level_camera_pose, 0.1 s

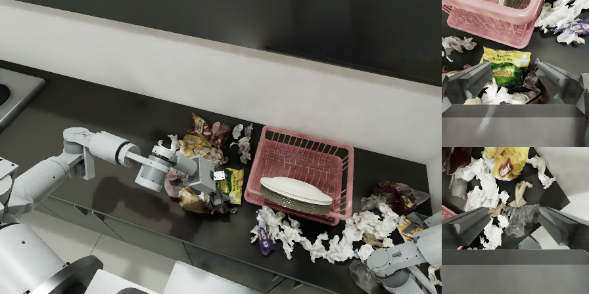R 581 818 204, 2 100 -1, 44 -2 -90, 74. L 15 878 416, 46 88 14, 7 12 -99, 72. Camera 981, 0 83 56, 100 0 0
R645705301502600499544498410074 L504719354546588514507512401072

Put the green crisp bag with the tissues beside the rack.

L504719355547587514507513401074
